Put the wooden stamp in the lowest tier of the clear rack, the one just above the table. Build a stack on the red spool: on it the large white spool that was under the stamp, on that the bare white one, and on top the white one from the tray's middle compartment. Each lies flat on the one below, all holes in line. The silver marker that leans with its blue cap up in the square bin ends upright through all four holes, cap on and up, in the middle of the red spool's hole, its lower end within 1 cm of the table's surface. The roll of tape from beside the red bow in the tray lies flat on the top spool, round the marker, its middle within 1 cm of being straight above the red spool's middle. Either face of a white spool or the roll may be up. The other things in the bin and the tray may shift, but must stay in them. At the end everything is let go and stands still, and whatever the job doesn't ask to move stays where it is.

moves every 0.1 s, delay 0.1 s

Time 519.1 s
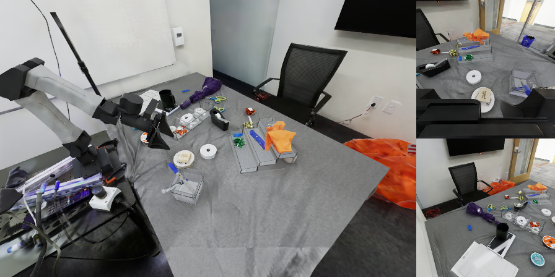C542 R454617374586550495494501400074

R488523495499502507500
R489520496499502506500
R494511497500501504500
R498504499
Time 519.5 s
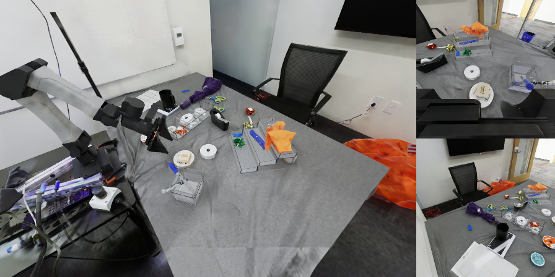C542 R452622373583555494493499400074

hold
hold
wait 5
R505502501500500499500
R509505501500501498500
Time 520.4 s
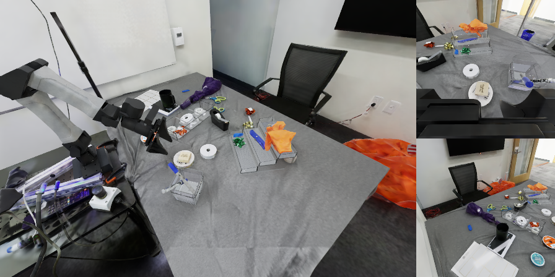C542 R451623372582556493492499400074

R519511502500503497500
R527515502500505496500
R533519501500506496500
R536514502501506495500
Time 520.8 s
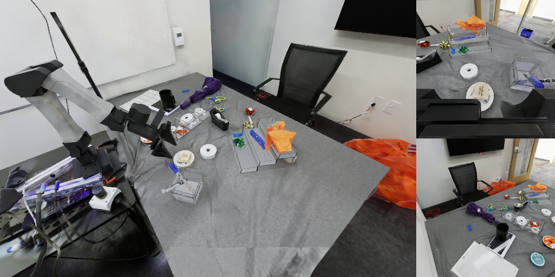C542 R456630372582556491489500401074

R530505503501505494500
R526503503500504495500
R523503503500504495500
R522503503500503496500
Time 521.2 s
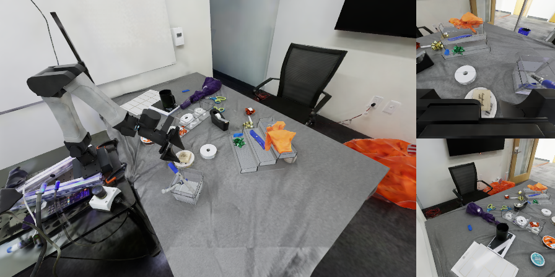C542 R463636372583555487484500401074

R516503503500502497500
R512502503500501498500
R510500504
R509500504499501498500
